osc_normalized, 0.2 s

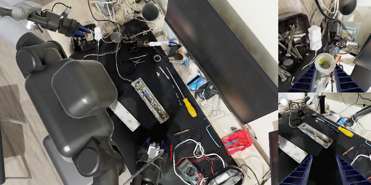R 215 -232 157, 61 61 -50, 71 -71 0, 58. L 212 419 99, 71 -50 -50, 49 -16 86, 39. Camera 92 -287 1471, 13 21 -97, 85 -52 0

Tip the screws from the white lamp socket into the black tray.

[0.000, 0.000, 0.000, 0.000, 0.000, 0.000, -0.14, 0.018, -0.012, -0.018, -0.081, 0.064, 0.060, 1.00]
